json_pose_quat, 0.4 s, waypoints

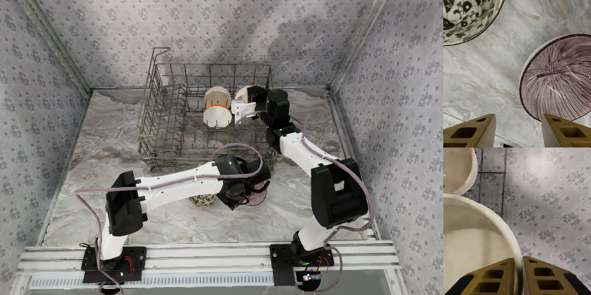R 496 -152 249, 91 36 -19, 17 7 98, 6. L 163 -99 111, 12 -12 -99, 65 -74 17, 34. Camera -119 -48 902, 51 0 -86, -2 -100 -1
{"right": {"position": [0.496, -0.152, 0.249], "rotation": [0.359, 0.433, 0.637, 0.527], "gripper": 0.006}, "left": {"position": [0.163, -0.099, 0.111], "rotation": [0.077, 0.932, 0.353, 0.037], "gripper": 0.034}}

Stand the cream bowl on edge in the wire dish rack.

{"right": {"position": [0.493, -0.149, 0.193], "rotation": [0.356, 0.427, 0.646, 0.523], "gripper": 0.000}, "left": {"position": [0.166, -0.108, 0.081], "rotation": [0.095, 0.930, 0.353, 0.031]}}
